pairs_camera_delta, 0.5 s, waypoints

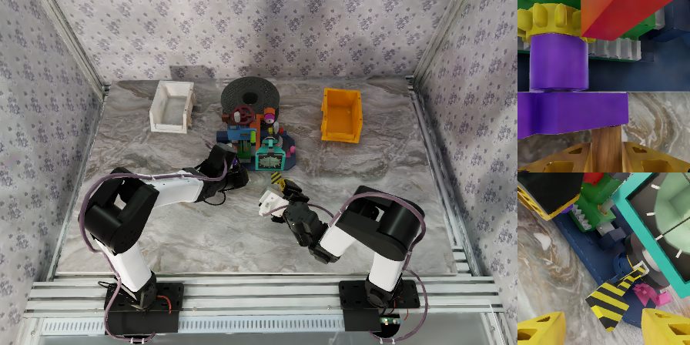R 54 48 981, -38 -62 68, 56 -75 -37, 41. L -58 13 1044, 38 -6 92, 90 -21 -38, 13. Camera 947, -1 -49 -87

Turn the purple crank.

R: position x=+0 y=+0 z=+0 rotation rx=+0.0 ry=+0.1 rz=-0.2 grip=-1 | L: position x=-1 y=+5 z=+7 rotation rx=-0.6 ry=-0.7 rz=+0.3 grip=-2
